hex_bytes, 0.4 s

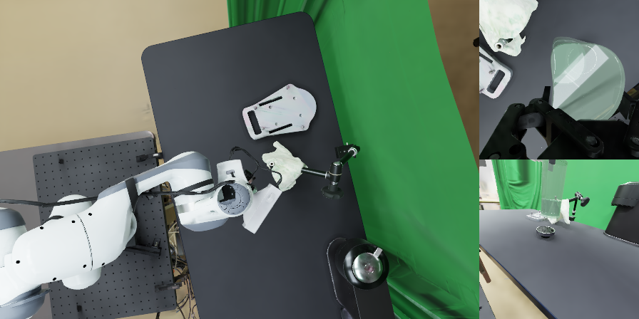R -11 1100 -51, 1 100 1, -57 1 -82, 78. Camera 1379, 0 100 4, 100 0 0

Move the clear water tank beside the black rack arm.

AC28548428077EF8568E1
